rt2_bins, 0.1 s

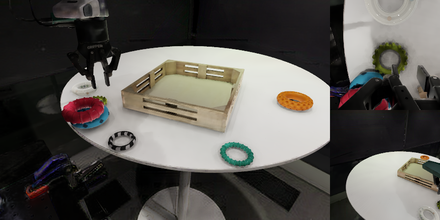R 377 202 63, -4 0 -100, 99 -16 -4, 32. Camera 166 -313 288, 56 64 -52, 74 -67 -2

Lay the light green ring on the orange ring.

0 128 128 128 128 128 128 162
